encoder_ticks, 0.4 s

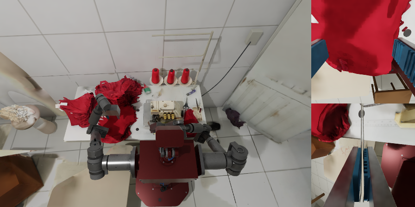R joints 151 -107 24 103 50 -95 -81, 253 73 192, 13 53 -84, 5 -85 -53, 3. L joints -130 -71 116 -117 -51 137 -50, 370 372 192, 1 -4 -100, -4 -100 4, 74. Camera -148 48 1330, 49 0 -87, -1 -100 -1
3767,828,2315,3216,2612,970,1131,3,565,1236,3362,722,1469,3603,1484,74

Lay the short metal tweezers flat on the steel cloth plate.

3695,815,2178,3077,2382,1173,1075,0,565,1236,3362,722,1469,3603,1484,74
